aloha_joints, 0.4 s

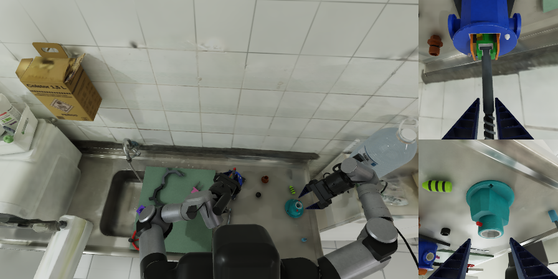R joints -62 -87 66 -65 -132 93 -34, 304 -384 92, -18 48 -86, -92 -39 -2, 54. L joints -56 27 -39 -129 24 92 -134, 422 -58 175, 65 -41 -65, 54 84 1, 23. Camera 58 50 1170, 48 0 -88, -2 -100 -1
[-0.973, 0.465, -0.684, -2.256, 0.411, 1.614, -2.338, 0.22, -1.083, -1.525, 1.144, -1.128, -2.304, 1.619, -0.586, 0.52]

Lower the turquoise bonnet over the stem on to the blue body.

[-0.973, 0.465, -0.684, -2.256, 0.411, 1.614, -2.338, 0.22, -1.065, -1.527, 1.153, -1.174, -2.302, 1.580, -0.568, 0.53]
